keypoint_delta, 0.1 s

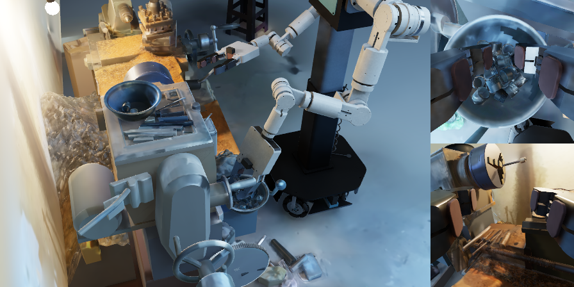R -35 1372 2048, -73 -3 -68, -67 21 71, 101. L 88 1525 1390, -36 92 -15, -50 -6 86, 48. Base. Head 0 35. Camera 2258, 0 67 74, 100 0 0

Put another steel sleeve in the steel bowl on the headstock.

R500500500 L498503499499500503504499495 E500499
